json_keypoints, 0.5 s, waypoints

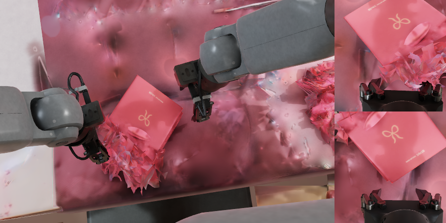R 387 -64 20, -4 19 -98, 97 23 0, 80. L 324 145 19, 5 -19 -98, -97 -24 0, 81. Camera 116 16 1076, 24 -3 -97, -11 -99 0
{"right": {"points": [391.9, -86.5, 138.1, 337.8, -75.7, 20.3, 435.5, -52.3, 20.4]}, "left": {"points": [317.7, 168.7, 136.1, 274.7, 133.5, 18.3, 373.1, 157.4, 18.8]}}

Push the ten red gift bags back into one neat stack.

{"right": {"points": [440.7, -51.5, 132.3, 386.0, -63.0, 14.7, 468.4, -4.5, 14.1]}, "left": {"points": [271.0, 133.8, 133.5, 244.0, 85.6, 15.6, 326.5, 144.3, 16.1]}}
